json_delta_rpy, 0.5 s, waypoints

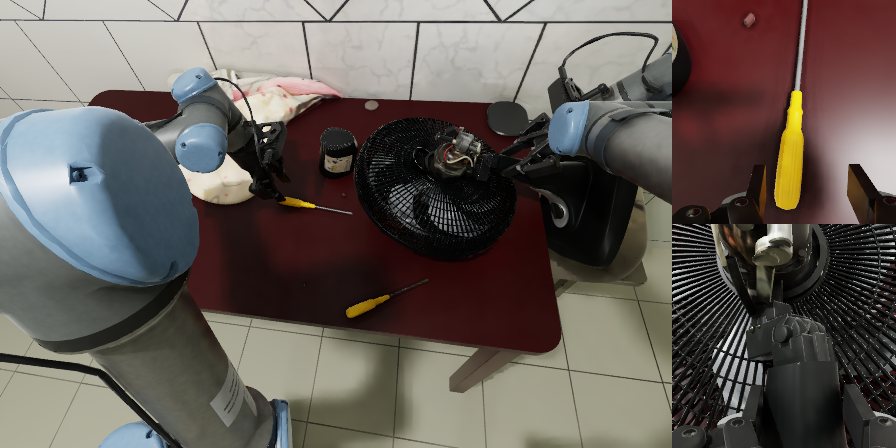R 621 -230 154, 2 64 -76, 100 -3 0, 49. L 568 261 75, 2 -34 -94, -100 -1 -2, 51. Camera 66 3 742, 52 15 -84, 15 -99 -8

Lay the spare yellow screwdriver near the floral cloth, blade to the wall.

{"right": {"position": {"x": -0.2, "y": 0.0, "z": -0.1}, "grip": 0.10}, "left": {"position": {"x": 14.4, "y": 0.3, "z": -3.5}, "rotation": {"roll": -0.1, "pitch": 0.5, "yaw": -6.7}, "grip": 0.57}}
